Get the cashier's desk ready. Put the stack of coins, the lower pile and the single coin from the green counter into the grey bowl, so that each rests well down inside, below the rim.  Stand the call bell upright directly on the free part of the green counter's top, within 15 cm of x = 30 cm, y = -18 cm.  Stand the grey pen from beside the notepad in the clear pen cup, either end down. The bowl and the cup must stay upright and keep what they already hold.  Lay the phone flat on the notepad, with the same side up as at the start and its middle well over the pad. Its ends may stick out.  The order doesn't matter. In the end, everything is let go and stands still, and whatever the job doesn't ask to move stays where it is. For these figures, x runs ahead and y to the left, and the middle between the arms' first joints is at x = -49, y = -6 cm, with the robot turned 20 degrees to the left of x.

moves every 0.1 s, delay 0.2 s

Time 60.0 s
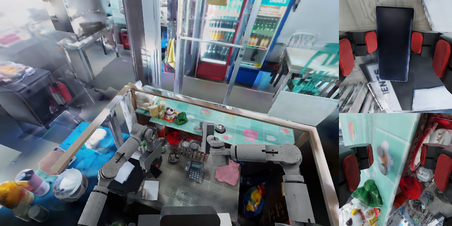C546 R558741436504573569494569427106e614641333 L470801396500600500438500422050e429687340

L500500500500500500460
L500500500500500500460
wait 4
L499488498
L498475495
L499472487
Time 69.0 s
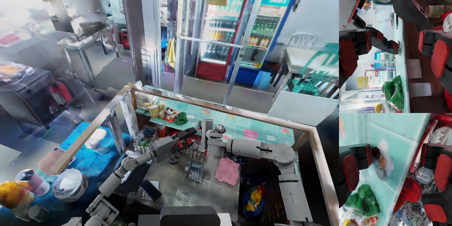C546 R558746441502578563495563422106e611642335 L539732423585510552490599498106e401745317

R499504488510500499500
R499503492511500499500
R499503494511500499500
R499503495511499499500
R498504494512499499500
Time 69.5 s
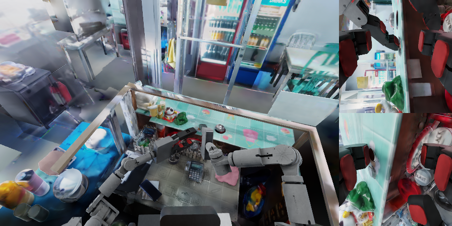C546 R558749436504566575495575434106e608640332 L539732423585510552490599498106e401745317

R498504493513500499500
R498502496508500500500
R498500499
hold
hold
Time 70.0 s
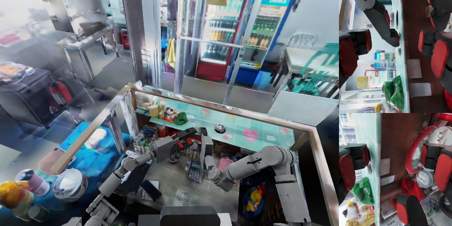C546 R557751433504552585496586448106e601644334 L539732423585510552490599498106e402745317

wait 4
L514498504
L529495508500499500500
L535494510
L536493511
L533495508
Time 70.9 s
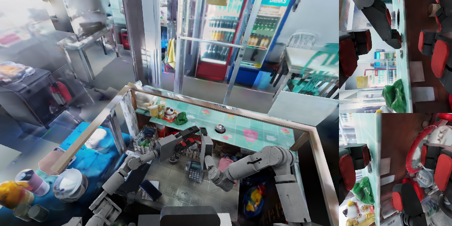C546 R557751433504552586496586448106e601644334 L548731426584510553489599498106e408742320

L527498507
L521495504
L515495503
L507496502e500491506
L501498501e496495504
